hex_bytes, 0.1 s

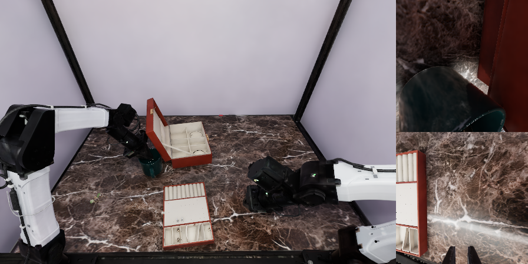R 154 555 315, -35 87 34, 94 33 12, 15. L -196 576 529, 56 83 2, 82 -55 17, 3. Camera 652, 0 65 76, 100 0 0

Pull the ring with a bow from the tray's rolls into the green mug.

800800800800800800D7B7F680280A800800800FFF
